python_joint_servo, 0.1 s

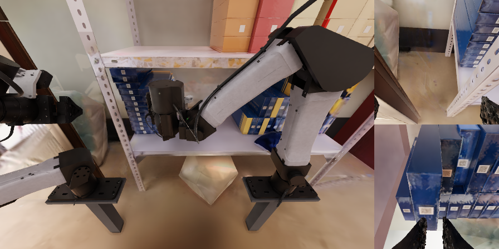R joints 83 101 54 45 62 91, 198 103 241, 93 36 -1, 0 -2 -100, 17. L joints -50 8 54 -89 -40 -34, 107 356 236, 85 0 -52, 2 -100 3, 94. Camera -236 -4 426, 82 -1 -57, -1 -100 0
right.servo_j([1.456, 1.765, 0.945, 0.793, 1.078, 1.587])
right.gripper.move(0.017)
left.servo_j([-0.877, 0.137, 0.935, -1.561, -0.704, -0.601])
left.gripper.move(0.094)

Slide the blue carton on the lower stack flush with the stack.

right.servo_j([1.470, 1.762, 0.969, 0.768, 1.110, 1.587])
right.gripper.move(0.016)
